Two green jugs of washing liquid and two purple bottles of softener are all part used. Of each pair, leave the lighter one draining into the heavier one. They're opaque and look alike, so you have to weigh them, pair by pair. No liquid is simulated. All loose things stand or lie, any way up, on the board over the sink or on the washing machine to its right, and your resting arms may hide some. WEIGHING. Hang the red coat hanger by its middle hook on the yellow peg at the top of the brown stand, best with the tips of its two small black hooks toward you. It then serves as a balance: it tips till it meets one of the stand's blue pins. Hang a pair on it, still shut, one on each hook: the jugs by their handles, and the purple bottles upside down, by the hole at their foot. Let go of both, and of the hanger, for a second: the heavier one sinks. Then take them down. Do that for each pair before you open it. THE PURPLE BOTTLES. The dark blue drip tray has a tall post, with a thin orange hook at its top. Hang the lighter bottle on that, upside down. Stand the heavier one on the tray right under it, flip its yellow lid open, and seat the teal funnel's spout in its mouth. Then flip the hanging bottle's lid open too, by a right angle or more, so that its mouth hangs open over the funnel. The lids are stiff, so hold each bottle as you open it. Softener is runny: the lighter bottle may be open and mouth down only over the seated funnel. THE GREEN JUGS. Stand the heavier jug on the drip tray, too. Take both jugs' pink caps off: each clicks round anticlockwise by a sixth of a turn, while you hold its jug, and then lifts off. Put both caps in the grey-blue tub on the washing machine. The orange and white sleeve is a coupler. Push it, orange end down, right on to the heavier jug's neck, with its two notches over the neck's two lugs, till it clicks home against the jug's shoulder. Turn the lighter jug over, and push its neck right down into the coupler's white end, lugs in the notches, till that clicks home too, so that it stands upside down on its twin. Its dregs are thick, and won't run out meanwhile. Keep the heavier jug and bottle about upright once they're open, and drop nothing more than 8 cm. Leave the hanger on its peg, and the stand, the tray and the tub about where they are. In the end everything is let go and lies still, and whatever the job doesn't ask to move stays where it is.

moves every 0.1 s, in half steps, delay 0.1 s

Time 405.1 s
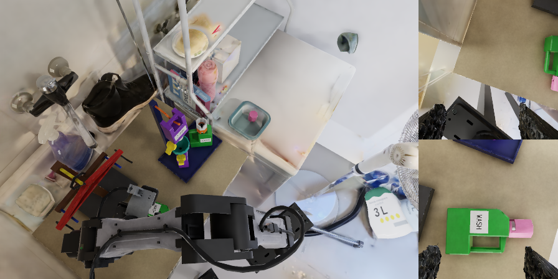C567 R463691271515587547595500469066 L457660220464593509527500596059

R505498498
R505498498
R505498498
R503496499
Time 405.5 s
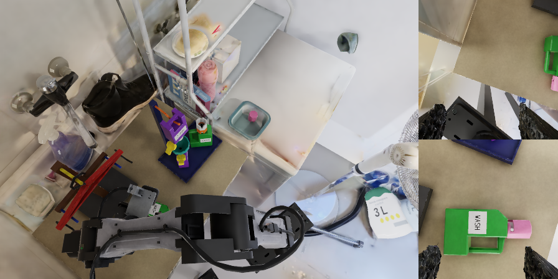C567 R463691271515587547595500470066 L457660220464593509527500596059

R501496498
R499496497
R498496499
R498496499
